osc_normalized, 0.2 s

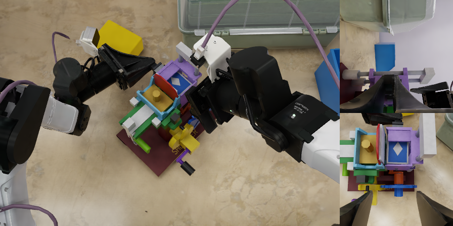R 300 -61 187, 54 57 -62, 71 -70 -2, 69. L 425 60 116, 60 -80 -2, 3 -1 100, 14. Camera 1 1 849, 38 1 -93, 0 -100 -1

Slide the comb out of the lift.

[0.000, 0.000, 0.000, 0.000, 0.000, 0.000, -0.56, 0.020, 0.019, -0.003, 0.000, 0.000, 0.000, 0.76]
